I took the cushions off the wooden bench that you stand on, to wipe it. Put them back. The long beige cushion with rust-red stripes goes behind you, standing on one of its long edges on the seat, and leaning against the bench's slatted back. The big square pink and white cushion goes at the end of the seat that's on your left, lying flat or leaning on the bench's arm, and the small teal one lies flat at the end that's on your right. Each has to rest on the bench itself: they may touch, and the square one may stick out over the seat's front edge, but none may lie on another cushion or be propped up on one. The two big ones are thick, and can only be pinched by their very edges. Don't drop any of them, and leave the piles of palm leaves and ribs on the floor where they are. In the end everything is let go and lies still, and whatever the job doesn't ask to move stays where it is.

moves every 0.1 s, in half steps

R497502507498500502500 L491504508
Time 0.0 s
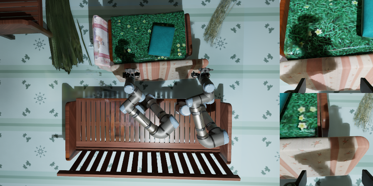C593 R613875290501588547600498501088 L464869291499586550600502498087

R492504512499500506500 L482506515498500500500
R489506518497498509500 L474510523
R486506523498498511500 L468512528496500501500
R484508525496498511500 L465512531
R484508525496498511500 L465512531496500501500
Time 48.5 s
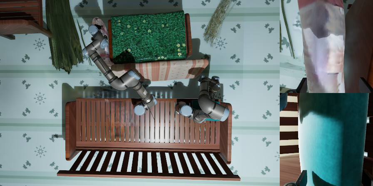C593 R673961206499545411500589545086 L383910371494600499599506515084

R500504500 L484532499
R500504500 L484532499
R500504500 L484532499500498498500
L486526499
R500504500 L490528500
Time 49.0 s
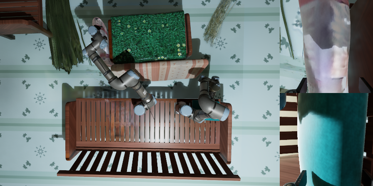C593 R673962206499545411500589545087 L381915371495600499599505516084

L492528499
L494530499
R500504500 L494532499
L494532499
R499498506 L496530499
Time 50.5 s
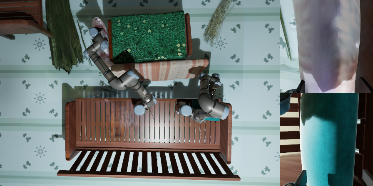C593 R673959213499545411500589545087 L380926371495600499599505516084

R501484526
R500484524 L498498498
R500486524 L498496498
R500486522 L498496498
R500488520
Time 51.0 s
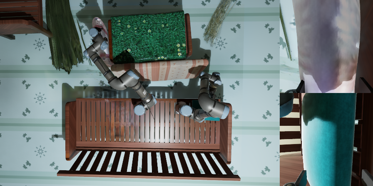C593 R673957216499545411500589545087 L379926371495600499599505516084

R501488518
R501490516
R501490516
R501490514
R501492514
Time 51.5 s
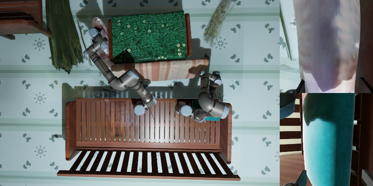C593 R673956219499545411500589545087 L379926371495600499599505516084

R500492512
R500494512
R502494510
R502494510
R502494510
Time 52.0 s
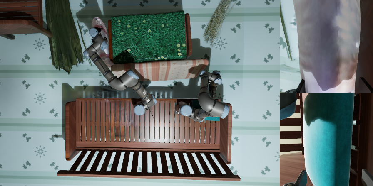C593 R673955220499545411500589545087 L379926371495600499599505516084

R500494510
R499494508
R499494508
R501494508
R502494510
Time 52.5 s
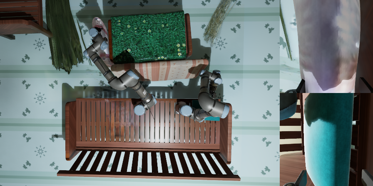C593 R673954221499545411500589545087 L379926371495600499599505516084

R502494510
R501494508
R501496506
R501496504
R501498504
hold
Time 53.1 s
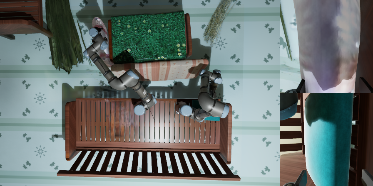C593 R673954222499545411500589545087 L379926371495600499599505516084

L500502500500500500460
L500502500500500500460
L500502500500500500460
hold
L502498498500500500460
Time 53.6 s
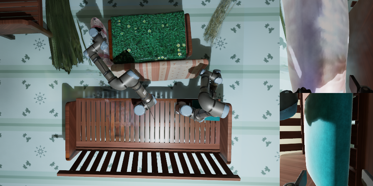C593 R673954222499545411500589545087 L379926371495600499599505516058

L502498500500500500460
L502498500500500500460
L502498500500500500460
L500498500500500500460
L500498500500500500460
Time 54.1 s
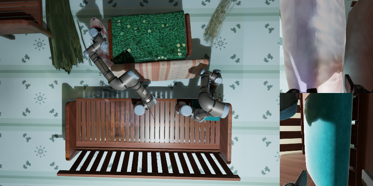C593 R673954222499545411500589545087 L379926371495600499599505516043

L500498500500500500460
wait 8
L500496498
L498494498
L496488499
L493484497
L489478498
L486476499
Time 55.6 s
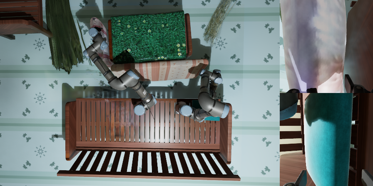C593 R673954222499545411500589545087 L379924371495600499599505516043

L483470497
L481468497
L477460496
L475456494
L471448495
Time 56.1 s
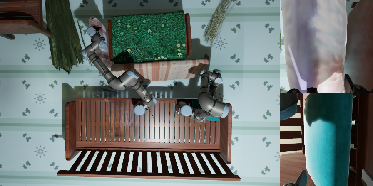C593 R673954222499545411500589545087 L377918371495600499599505516043

L468442494
L475454494
L481468495
L487482498
L492492499
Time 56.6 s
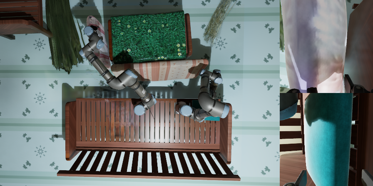C593 R673954222499545411500589545087 L374912370495600499599505516043

L494496499
L496498499
hold
hold
hold
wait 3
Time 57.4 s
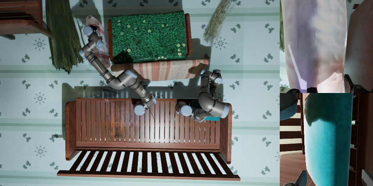C593 R673954222499545411500589545087 L373912370495600499599505516042

hold
hold
hold
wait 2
L484470466
L467446431
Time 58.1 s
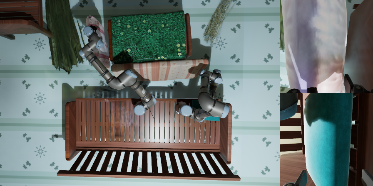C593 R673954222499545411500589545087 L373911369495600499599505516042

L451422397500498498490
L439408375
L439398363499496496490
L452420393
L455416388500494498490
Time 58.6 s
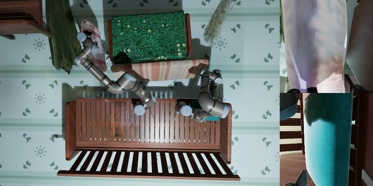C593 R673954222499545411500589545087 L365898352496600499598504517042

L461410387500488498490
L463398375500482498490
L468386366500474498490
L473380361500468498490
L480404392502472498490
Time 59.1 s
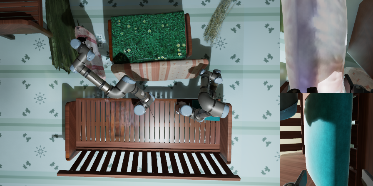C593 R673954222499545411500589545087 L360883334497600499596503527042

L484402391502468498490
L486398389502466498490
L488390376502460498490
L488382364502454498490
L491408394500464498490
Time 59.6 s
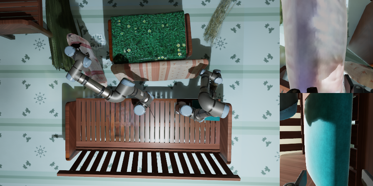C593 R673954222499545411500589545087 L358869318498600499591502542042

L494408389500458500490
L497408385500454500490
L500406374502446500490
L500402364502440500490
L501406362502436498490
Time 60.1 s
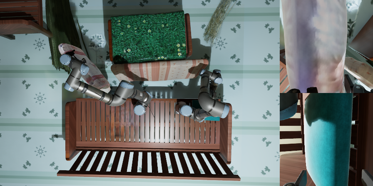C593 R673954222499545411500589545087 L357853298499600499576501566042

L503410361502434498490
L505428383502444498490
L505446406500454500490
L505460426500464500490
L503470440500472500490
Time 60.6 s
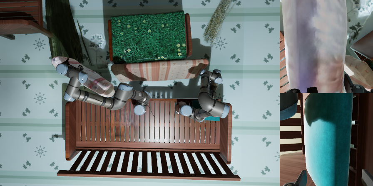C593 R673954222499545411500589545087 L358843283500600499556501583042

L503474447500476500490
L501478451500478500490
L501482461500482500490
L501484461500482500490
L503486461500482500490
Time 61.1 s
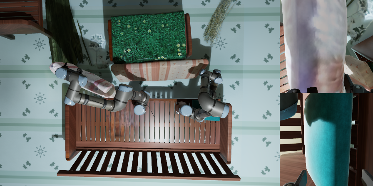C593 R673954222499545411500589545087 L358839275500600499545501589042

L502486457500480500490
L504486455500478500490
L504488453500478498490
L504488453500478498490
L501490463500482498490
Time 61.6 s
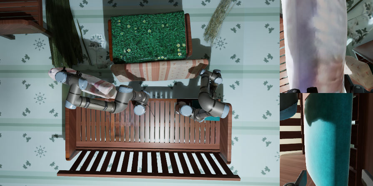C593 R673954222499545411500589545087 L359837269500600499536501593042

L501492463500482498490
L503494461498482500490
L502492457498482500490
L504494453498480500490
L503494451498480500490
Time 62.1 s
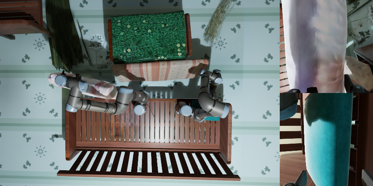C593 R673954222499545411500589545087 L360835263500600499527501596042

L503494451498480500490
L502494457500482500490
L500496457498484500490
L500496457498486500490
L502498455498486500490
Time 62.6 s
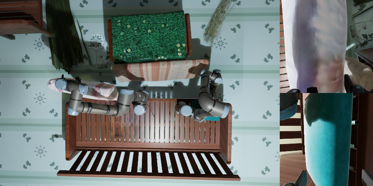C593 R673954222499545411500589545087 L360834256500600498518502598042

L501498451498486498490
L501500449498486498490
L501500449496486499490
L503500449496486499490
L501500451496486501490
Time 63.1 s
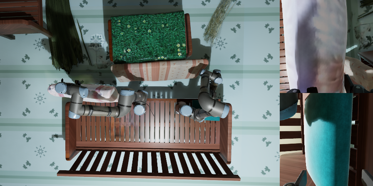C593 R673954222499545411500589545087 L361834249500600497511503599042

L501500451496488501490
L499502451496490501490
L499502449496492501490
L499504449496492499490
L499504449496494499490
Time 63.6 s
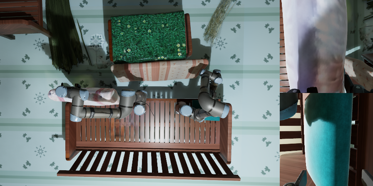C593 R673954222499545411500589545087 L361834242500600495506505600042

L499504449494494499490
L501504449494494499490
L499504451494494501490
L499506449494496501490
L499506449494496501490
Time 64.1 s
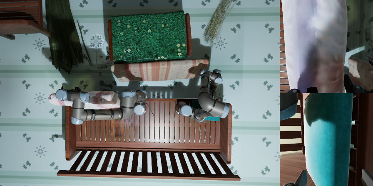C593 R673954222499545411500589545087 L361834234500600492503508600042

L499508449494498499490
L499508449494498499490
L499508447494498499490
L499508447494500499490
L497508448494500499490
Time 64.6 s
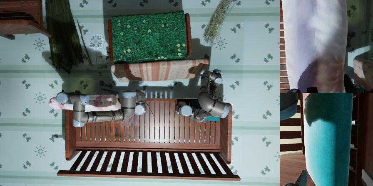C593 R673954222499545411500589545087 L361835227500599489502511599042

L497508450494500499490
L497508450494500499490
L497508450494500499490
L499508449494500499490
L499508449494500499490
